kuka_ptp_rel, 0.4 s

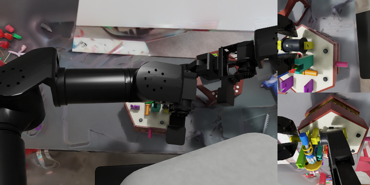R joints -72 -49 94 -81 35 -41 13, 455 -75 158, 12 71 -70, 12 69 72, 16. L joints -76 17 -99 -101 -34 -9 -80, 367 -56 158, 19 1 -98, 16 99 4, 39. Camera 151 56 914, 31 -2 -95, -5 -100 0

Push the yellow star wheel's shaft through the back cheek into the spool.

R: PTP_REL {A1 -0.06, A2 -0.08, A3 -0.04, A4 -0.07, A5 -0.03, A6 -0.09, A7 0.08}
R: GRIP(0.0)
L: GRIP(39.1)
